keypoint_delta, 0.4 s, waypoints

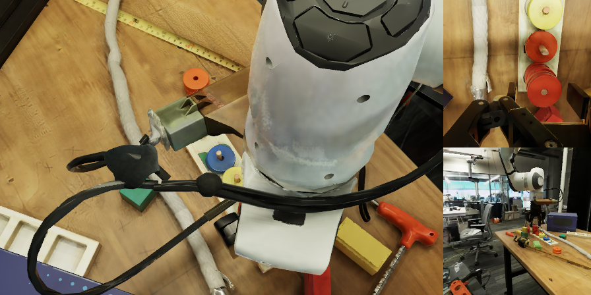R 68 497 161, 0 100 1, 86 0 51, 56. Camera 560, 2 88 47, 100 -2 0

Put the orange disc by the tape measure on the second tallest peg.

R498480513503500501495500498
